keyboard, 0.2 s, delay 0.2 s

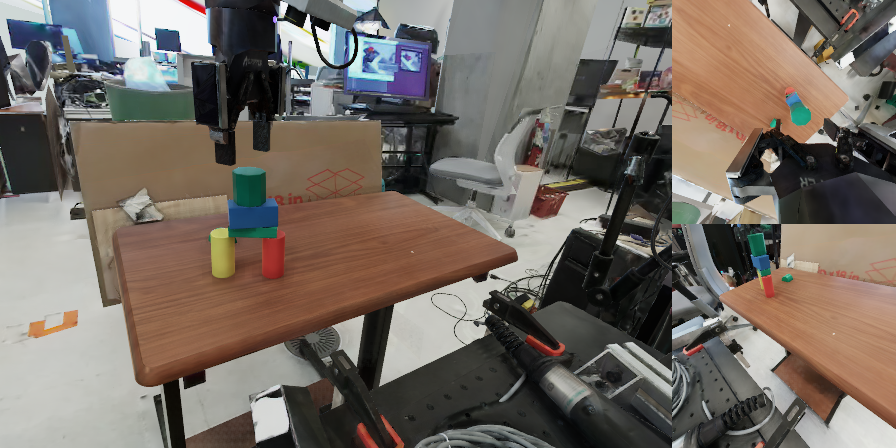R -100 109 435, 0 100 0, -32 0 -95, 71. Camera 274, 3 40 91, 100 -9 0

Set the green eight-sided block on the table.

> f5 x15
